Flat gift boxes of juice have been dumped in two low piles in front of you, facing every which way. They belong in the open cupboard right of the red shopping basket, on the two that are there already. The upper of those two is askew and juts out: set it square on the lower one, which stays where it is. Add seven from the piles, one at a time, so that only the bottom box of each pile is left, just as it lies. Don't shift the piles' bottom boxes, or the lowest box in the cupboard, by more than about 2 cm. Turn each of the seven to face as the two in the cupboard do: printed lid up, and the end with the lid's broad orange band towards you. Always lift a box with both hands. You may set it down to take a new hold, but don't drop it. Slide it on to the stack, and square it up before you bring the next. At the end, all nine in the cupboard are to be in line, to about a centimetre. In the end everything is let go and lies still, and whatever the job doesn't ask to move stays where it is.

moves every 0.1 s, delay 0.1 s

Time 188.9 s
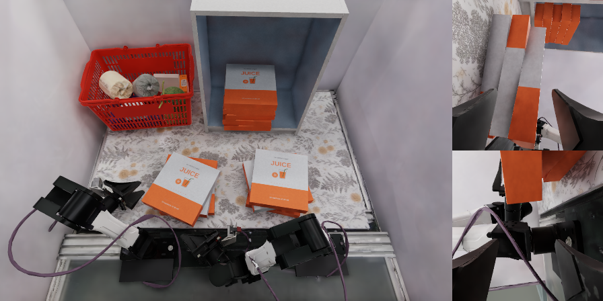C559 R466720300436514575508599489068 L419719345551514585507401512068

hold
hold
hold
hold
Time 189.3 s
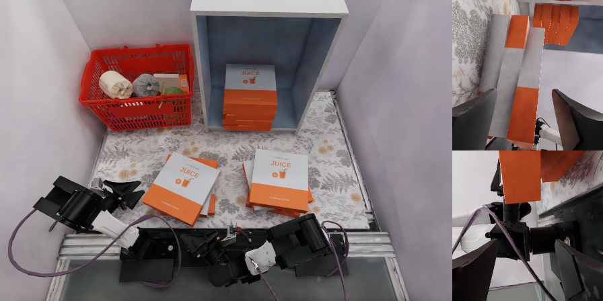C559 R466720300436514575509599489068 L419719345551514585505401513068

hold
hold
hold
hold
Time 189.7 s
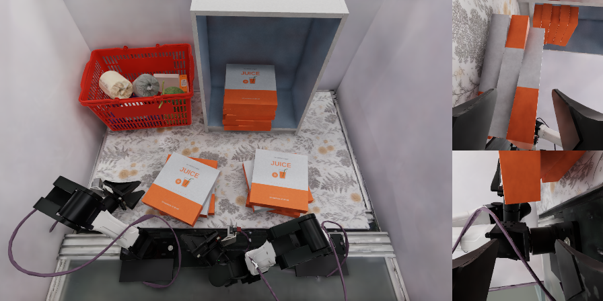C559 R466720300436514575509599489068 L419719345551514585505401513068

hold
hold
R509499512500501500517 L507502495497502502517
R518497524500501500517 L514504491494505503517
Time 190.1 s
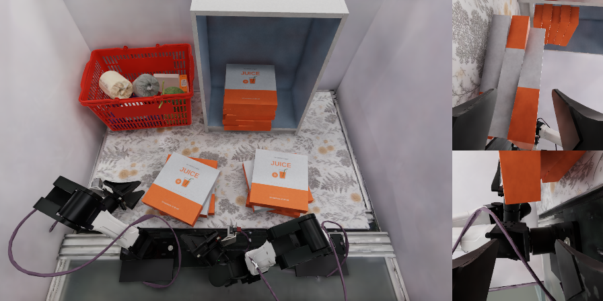C559 R466720300436514575509599489070 L419719345551514585506401513071

R523496530500502500512 L517505489492506503512
R527494536500502501500 L517505489491507504500
R523486531500501504500 L516506489490507502500
R517486522500499504500 L513505491492506502500
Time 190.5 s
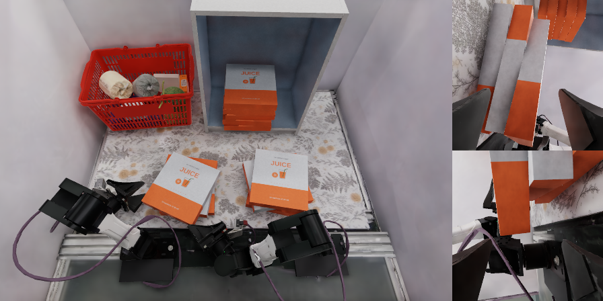C559 R474722310441515579511599490084 L423719343554520582510402517085

R503487516500498504500 L514505488494505501500
R491487511500496504500 L515504486496503501500
R485487509500496504500 L516504485497502501500
R483489508500496503500 L515502486498502502500
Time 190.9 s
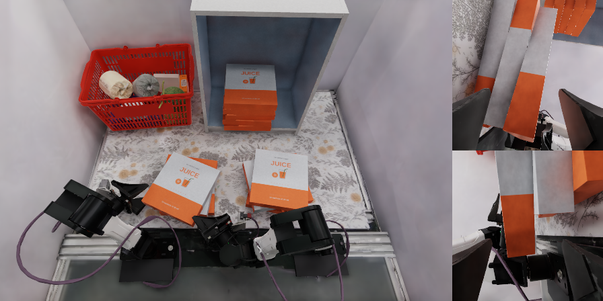C559 R475721315442514580510599490084 L427720340555523580510403520085

R486491503500496503500 L509501490499502502500
R490497502500496501500 L508500491
R492500503500497500500 L507499492499501500500
R492500505 L508499492
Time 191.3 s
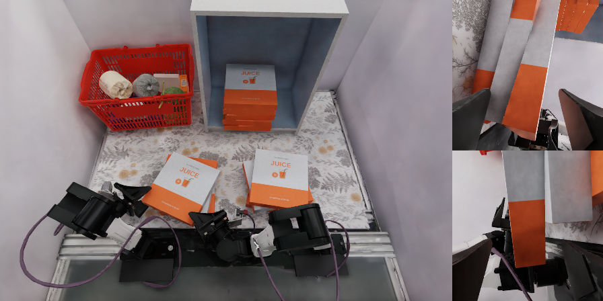C559 R472720318441513580508599489084 L429720338555523580512403520085

R491500506500498499500 L508498492500501500500
R492501506 L507498492
R492501504 L507498492500501500500
R494502502500497498500 L506498493
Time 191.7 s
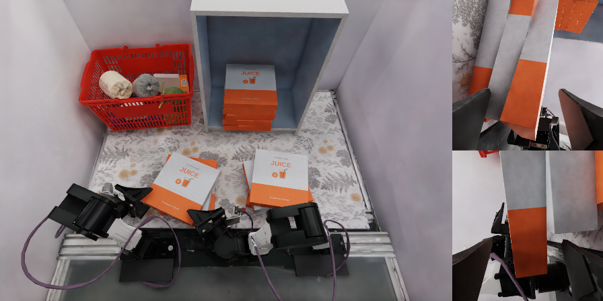C559 R470719320442513580507599488084 L430720337554522581512402518085

R496503500500497498500 L505499494
R497501499501497498500 L504499495
R497500499 L504499496
R497500499 L504499496
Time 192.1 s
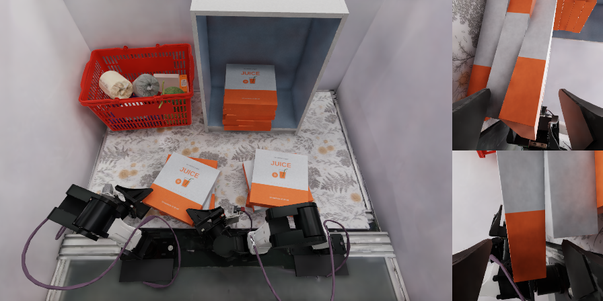C559 R470720320442514580508599489084 L431720337554522582512402518085

R497500499 L503499496
R497500499 L503500497
R498499499 L503500497498501498500
R498499499 L503500498498501498500
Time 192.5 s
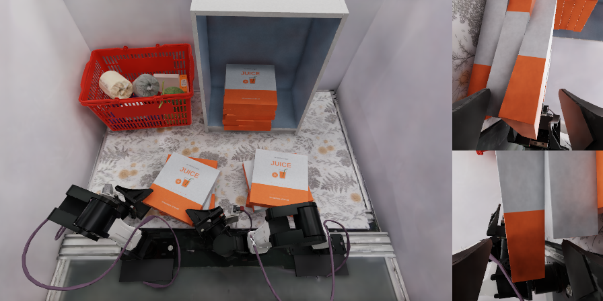C559 R469720320440514579509599489084 L431720336554522582514402517085

R499498500 L503500498498501498500
R499498500 L503500498498501498500
R500498501 L502500498
L502500499
